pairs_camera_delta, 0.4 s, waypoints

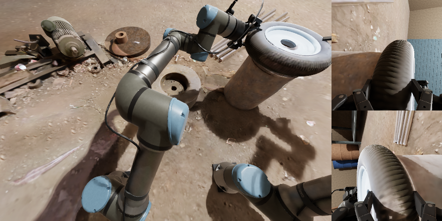R 713 -291 557, -71 -24 66, 39 65 66, 73. L 429 -363 597, 91 -2 42, 36 -50 -79, 74. Camera 772, -1 -44 -90

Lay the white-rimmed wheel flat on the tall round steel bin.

R: position x=+2 y=+1 z=+2 rotation rx=+0.4 ry=+0.1 rz=+0.0 grip=-10 | L: position x=+3 y=+2 z=+0 rotation rx=+0.5 ry=+0.2 rz=+0.0 grip=-11
